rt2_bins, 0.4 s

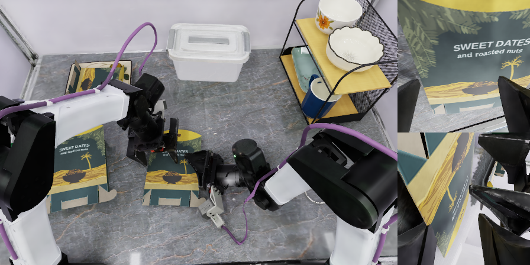R 283 16 32, 16 91 -39, 2 39 92, 44. L 295 105 29, -2 -23 -97, -1 -97 23, 84. Camera -2 -8 707, 49 1 -87, 0 -100 -1

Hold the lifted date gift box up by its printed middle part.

0 127 128 134 128 129 129 119 130 135 154 98 127 131 1
